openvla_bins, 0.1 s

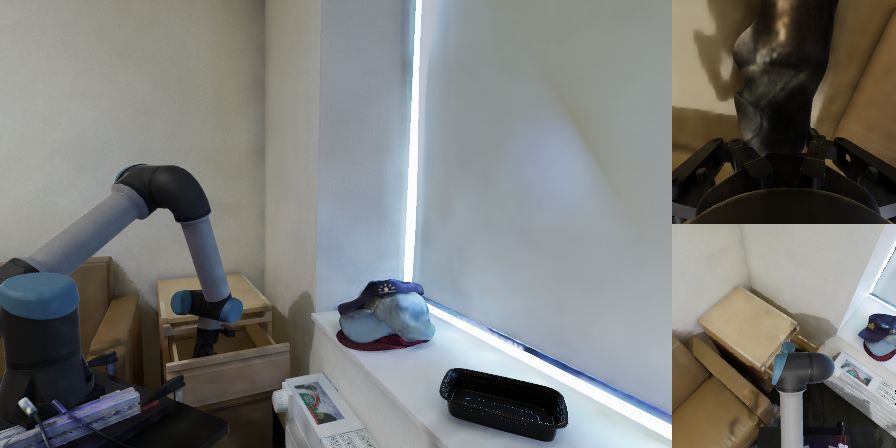R -450 503 1328, -13 99 -6, 63 3 -78, 49. Camera 506, 2 -99 -13

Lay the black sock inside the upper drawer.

128 127 128 128 128 128 54
